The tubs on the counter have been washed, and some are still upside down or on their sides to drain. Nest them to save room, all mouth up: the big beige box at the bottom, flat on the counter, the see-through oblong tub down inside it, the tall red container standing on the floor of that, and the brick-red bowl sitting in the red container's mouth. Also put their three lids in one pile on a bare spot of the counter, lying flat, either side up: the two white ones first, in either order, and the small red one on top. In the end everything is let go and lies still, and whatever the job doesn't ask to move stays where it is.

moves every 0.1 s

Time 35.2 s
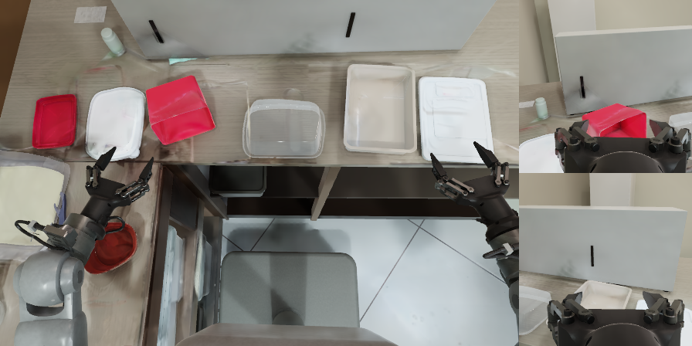C571 R580677321477527593597499525090e601673160 L417678323527528592596500472090e394683171

R488505507498494497460 L510496508499501508460
R477509514495487494460 L521493515497502515460
R472510519494484493469e553473538 L531491519498505517460e444467539
R472509520495484493488e554466543 L531494519498506517460e432443543
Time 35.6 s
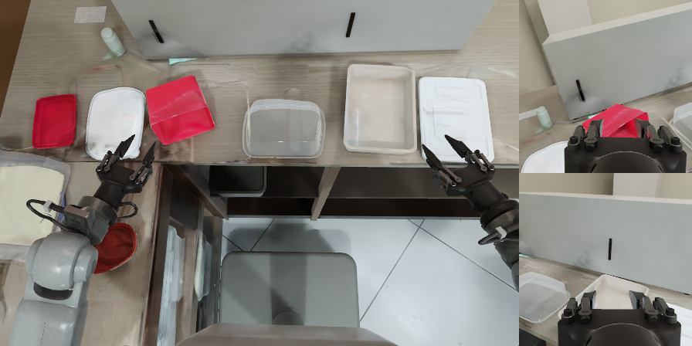C571 R572680326464535587591495540050e613667170 L424676329523536590594518469042e380675183

R471513518494484492500 L531502517497507518466
R471513518494484492500 L530505517498508517479
R471511519494483492500 L529506518499509516493
R472512519494483492500e536450560 L526508519499508516500e466410568
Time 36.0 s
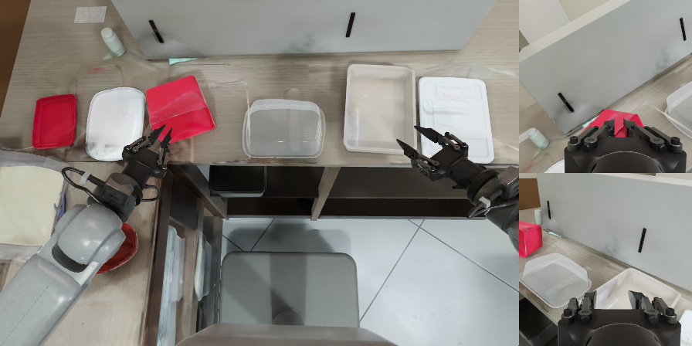C571 R560686332449546573579491560049e629653190 L436678337523544587583538459015e362649206

R473512519495484492500e531442563 L526509519499509515500e480346585
R473516517494484491500 L522512518499510516500
R474518516494484491500 L522516518499511517500e525401575
R475517517494484491500 L524516518499511515500
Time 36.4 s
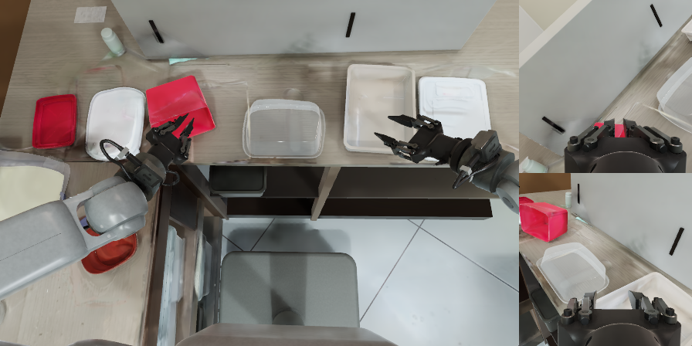C571 R549691339440555557563490577049e637629215 L447682344526549583566554447015e363602237

R475519516494484490500 L523516518500512512500
R476522516494483490500 L522516519501513511500
R476524515493483491500 L520520518501513510500
R476523516493484491500 L520520517501514509500
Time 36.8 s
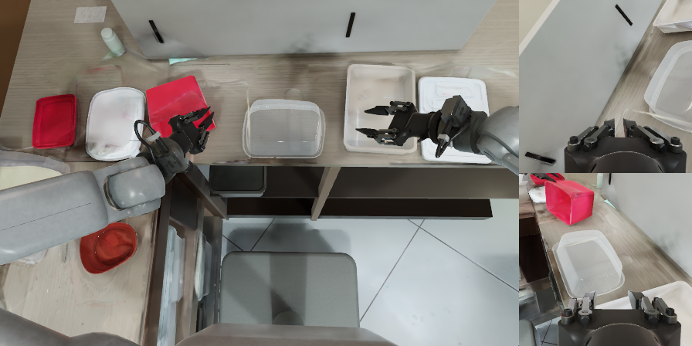C571 R540699345435566538543491590049e630608244 L456689351534553578545563437015e373593254

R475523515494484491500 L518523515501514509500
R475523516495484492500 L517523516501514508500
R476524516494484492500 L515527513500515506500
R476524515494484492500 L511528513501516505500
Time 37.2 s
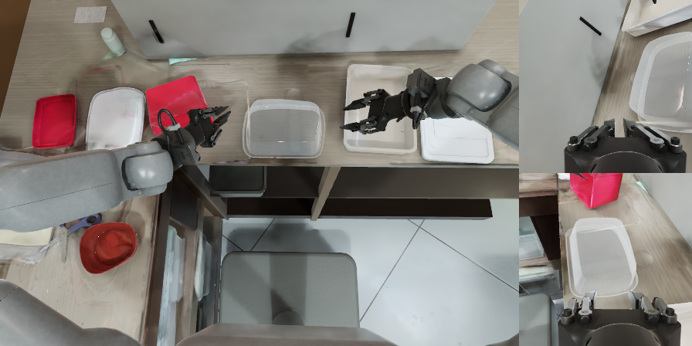C571 R532706349436575519524495597049e617602264 L464697355544556571526567431015e380592265

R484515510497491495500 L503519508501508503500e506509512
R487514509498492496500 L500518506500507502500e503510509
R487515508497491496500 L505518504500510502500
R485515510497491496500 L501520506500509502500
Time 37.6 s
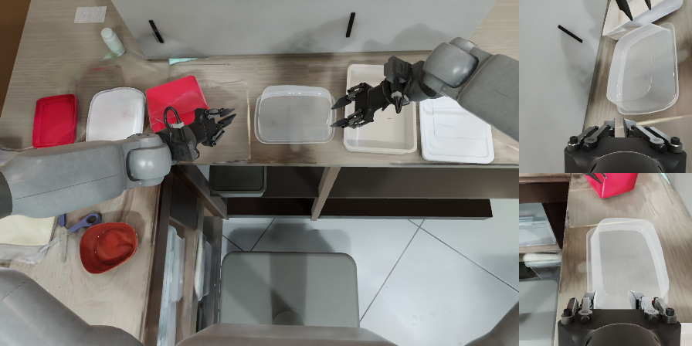C571 R526713353440580505508500600049e605603278 L467707358553557563511569428015e383595271

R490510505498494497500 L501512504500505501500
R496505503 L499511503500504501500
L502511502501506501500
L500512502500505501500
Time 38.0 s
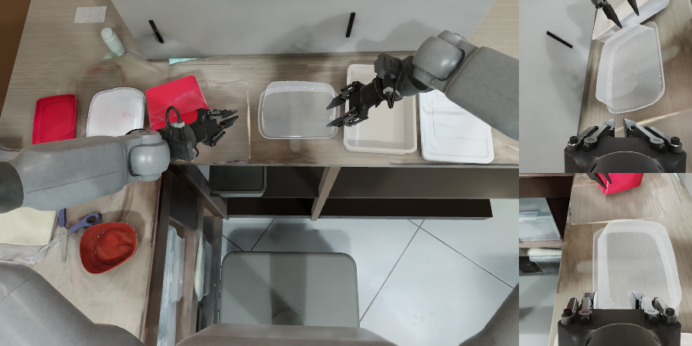C571 R524715354441581503505500600049e601604281 L467711359557557559505569428015e385598274

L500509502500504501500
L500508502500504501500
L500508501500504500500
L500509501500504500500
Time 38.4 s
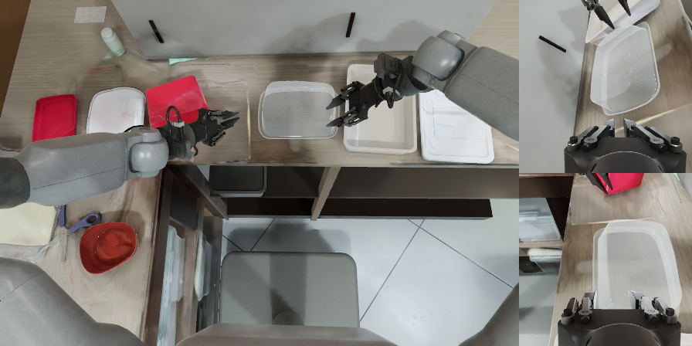C571 R524715354441581502505500600049e601604282 L468714359561557555500570428015e386599276

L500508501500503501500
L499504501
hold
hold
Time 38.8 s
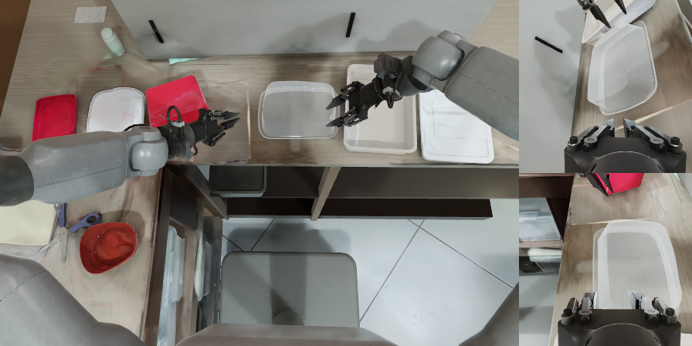C571 R524715354441581502505500600049e600604282 L468715359561557554499570428015e387600277

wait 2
R506501509500500494500 L506504506
R512503517499499488500 L511508512500501499500
R513501523500499485500 L514509515500501498500
R513501525500499484500 L512509517500501498500
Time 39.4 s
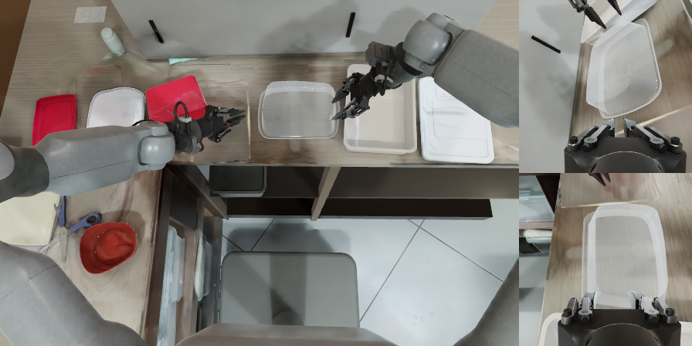C571 R529716361456590501504501600049e592602286 L472719363563557553498569428015e391603281

R512501523500498484500 L514508517
R512502524500498485500 L512508517500500498500
R506509513500499491500 L513508515500501498500
R500515505501500497500 L512509516500501498500
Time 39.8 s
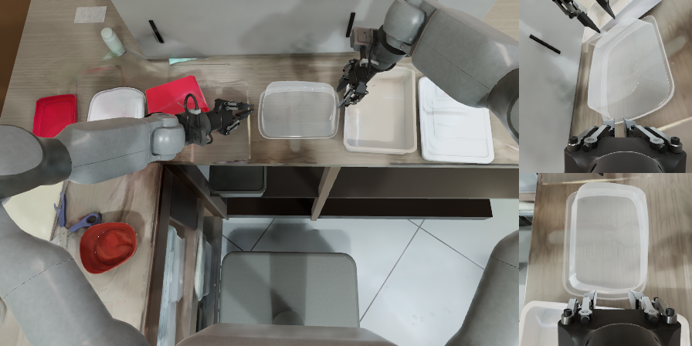C571 R532718368470595501503500600049e582601291 L477722370565555552499569428015e396608286

R500519499 L512508510
R501518498 L510509504
R497514499 L509506501
R494509500 L508502501
